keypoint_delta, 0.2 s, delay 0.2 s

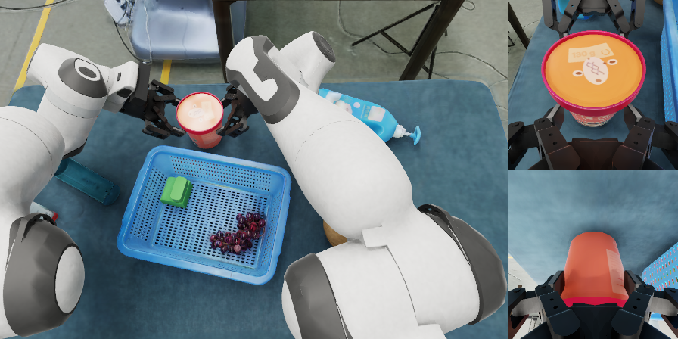R -108 755 455, -67 74 -1, 2 0 -100, 70. L -208 752 454, 71 71 1, 2 0 -100, 70. Camera 843, -3 92 38, 100 3 0

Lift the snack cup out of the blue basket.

R523490499499501504499501495 L477487500500499500501499500
